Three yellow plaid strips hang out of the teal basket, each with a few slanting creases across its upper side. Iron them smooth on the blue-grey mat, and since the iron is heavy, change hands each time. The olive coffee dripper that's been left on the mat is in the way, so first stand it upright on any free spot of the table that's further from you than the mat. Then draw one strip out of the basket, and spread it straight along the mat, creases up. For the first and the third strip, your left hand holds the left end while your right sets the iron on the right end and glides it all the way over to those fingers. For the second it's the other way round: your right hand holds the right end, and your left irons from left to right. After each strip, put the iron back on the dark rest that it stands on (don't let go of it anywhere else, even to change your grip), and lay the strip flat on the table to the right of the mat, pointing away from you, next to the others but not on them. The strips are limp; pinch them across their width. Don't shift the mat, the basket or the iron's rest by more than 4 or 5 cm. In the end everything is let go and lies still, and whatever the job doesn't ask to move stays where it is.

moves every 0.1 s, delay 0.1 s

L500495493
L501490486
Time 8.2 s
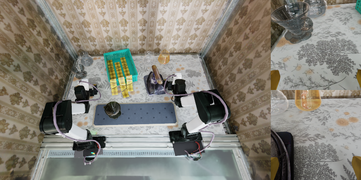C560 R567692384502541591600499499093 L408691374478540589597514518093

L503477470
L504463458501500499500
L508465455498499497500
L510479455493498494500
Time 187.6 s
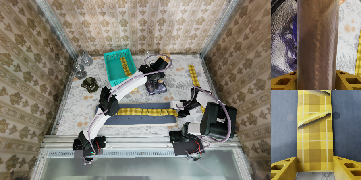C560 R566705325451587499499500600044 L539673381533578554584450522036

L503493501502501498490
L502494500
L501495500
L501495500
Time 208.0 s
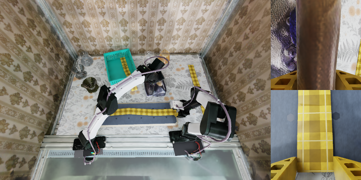C560 R566705325450587499499501600044 L539680378541582539584449518036

L509508503496504499490
L509507502496504498490
L506505500496504498490
L507506500497504499490
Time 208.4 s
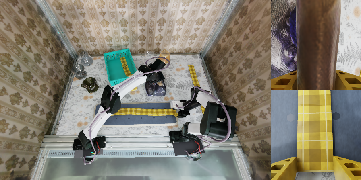C560 R566705325450587499499501600044 L541684381541583539584450518036

L507508499497504499490
L507511498496504499490
L506513496496504499490
L507516496496504499490
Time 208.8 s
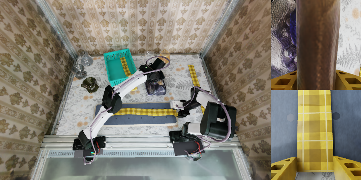C560 R566705325450587499499501600044 L542684382542582539584449518036

L507517496496504499490
L507518496496504499490
L508520497496504499490
L508520497496504499490
L508519497496504499490
L508519496496504499490
L508519496496504499490
L508519496496504499490
L508519496496504499490
L507518496496504500490
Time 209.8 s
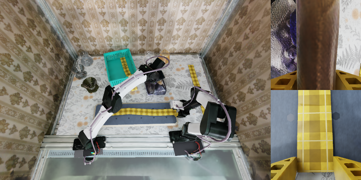C560 R566705325450587499499500600044 L542684383542582539584448518036

L507517494496503500490
L506516492496503501490
L506516492496503501490
L506516492496503501490
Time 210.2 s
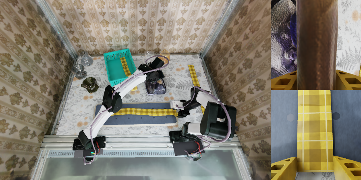C560 R566705325450587499499500600044 L542685384542582539584448518036

L505508500497503501540
L505501507497503501540
L503503505496503501534
L494514496494502505500
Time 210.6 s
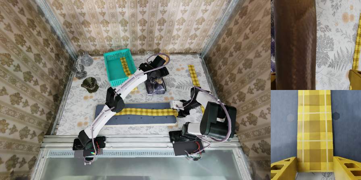C560 R566705325450587499499500600044 L547680388549577542580442514076

L489519490491502509500
L491518486490502508500
L496516484491502507500
L496516484491502507500
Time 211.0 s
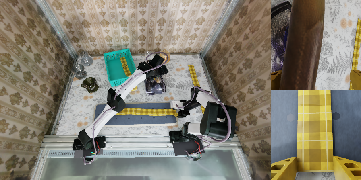C560 R566705325450587499499500600044 L544681390547577543581443514077

L496516484491502507500
L496515485491502506500
L496515485491502506500
L496515486491501506500
L493507482492501505500
L489498480493501505500
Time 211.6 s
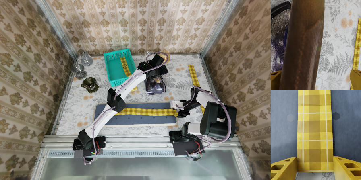C560 R566705325450587499499500600044 L544681390547578542581443514077

L481480472494501506500
L471462466497499508500
L464460459502496511500
L461463457507494512500
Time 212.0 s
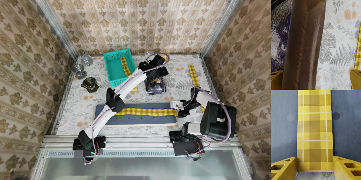C560 R566705325450587499499500600044 L541676379544583536585449514077

L465474470512492511500
L463496481514489515500
L456518484513486521500
L452526486511485523500
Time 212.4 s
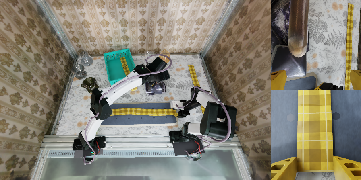C560 R566705325450587499499500600044 L538665364542579545587451507077

L449521486514485523500
L445517487517484523500
L447513494515485521500
L445519501516484521500
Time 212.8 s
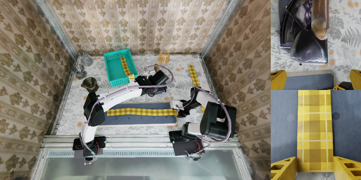C560 R566705325450587499499500600044 L531669354528578555593463506077

L441527506517484523500
L441530506515485523500
L443532509515486523500
L444531513516486521500
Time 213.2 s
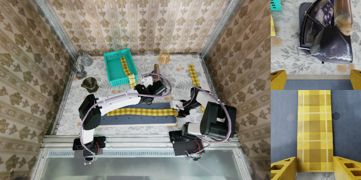C560 R566705325450587499499500600044 L523676352515574565596473508077

L441533515517486522500
L440535516517487522500
L442534517517488522500
L442534518517489523500
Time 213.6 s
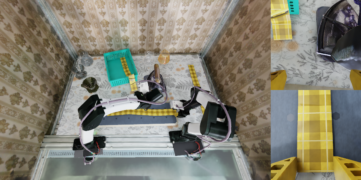C560 R566705325450587499499500600044 L514687354503567574597481512077

L445535523515490522500
L448538526513490522500
L450539526510490521500
L453541525506491521500
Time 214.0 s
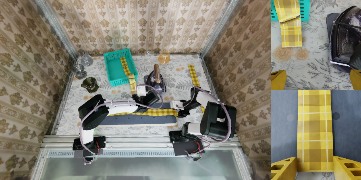C560 R566705325450587499499500600044 L509693359498558582598484513077

L455539521504492520500
L458535518502493519500
L458534514501493519500
L458533511500493519500
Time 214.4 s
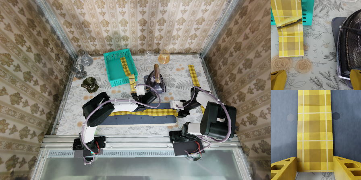C560 R566705325450587499499500600044 L508697365497554584598484514077

L458533507499493519500
L457533505498492519500
L457535505498492519500
L457536505497492519500
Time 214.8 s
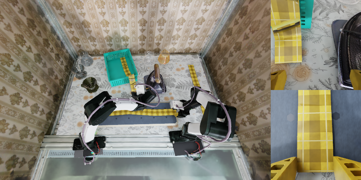C560 R566705325450587499499500600044 L508699367497553585598484513077

L456536506497493519500
L457533504497493519500
L458530501497493518500
L459531499496493518500
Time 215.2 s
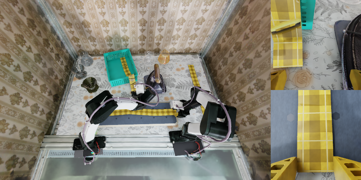C560 R566705325450587499499500600044 L507700369497552585598484514077

L459531497496493519500
L459532497496493519500
L459532497496493519500
L462527498497493517500
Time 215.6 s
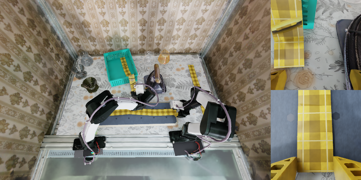C560 R566705325450587499499500600044 L504704369493553584598489515077

L471514498498495513500
L482508497498497510500
L489507496498498507500
L494506496498499504500
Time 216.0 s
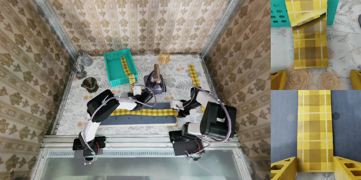C560 R566705325450587499499500600044 L498706370484552584598498520077

L497504497
L500504498
L501503498
L501503498
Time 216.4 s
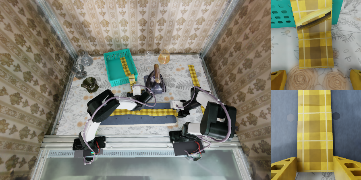C560 R566705325450587499499501600044 L497706369483551584598500520076

L501503498
L501503498
L501503498
L501503498
L501503498
L501503499
R495491500500501501490 L501503499
R491482500500502503490 L501503499
R482461500501506507490 L501503499
R473441501502508510490 L501503499
R468427503502510513490 L501503499
R465423500500512515490 L501503499
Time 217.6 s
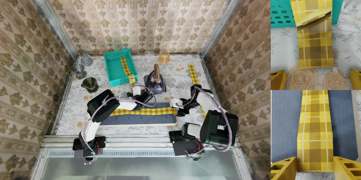C560 R560692326446584506503495600044 L497706369483551584598500520076

R465424497497513517490 L501503499
R465423496497514518490 L501503498
R469422498498514519490 L501503498
R472420500499515519490 L501503499
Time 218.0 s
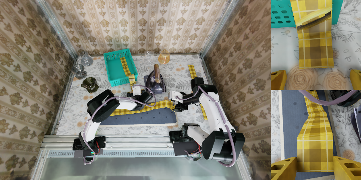C560 R551671327435575513515495599044 L497706369483551584598500520076

R476420503500516520490 L501503499
R479419505502516520490 L501503499
R485418508505517521490 L501503498
R490417510506517521490 L501503498
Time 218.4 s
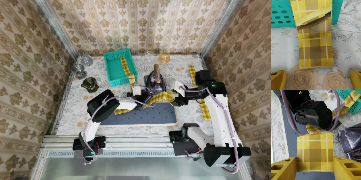C560 R545648329427563526531497595044 L497706369483551584598500520076

R495417513509517521490 L501503499
R498416516511518522490 L501503499
R502416520514518521490 L501503499
R505413522516518521490 L501503499
